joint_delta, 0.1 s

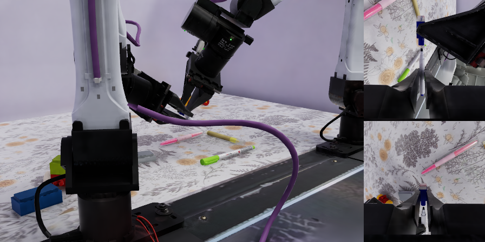R joints 56 89 56 -27 26 85, 245 -21 91, 63 13 -77, -42 -77 -47, 12. L joints -31 85 30 15 46 -44, 190 27 88, 9 -90 -43, -24 -44 87, 8. Camera -381 498 258, 75 -62 -24, -63 -77 0

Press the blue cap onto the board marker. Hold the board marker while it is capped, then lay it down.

R510502503490510521488 L500500500500500500492
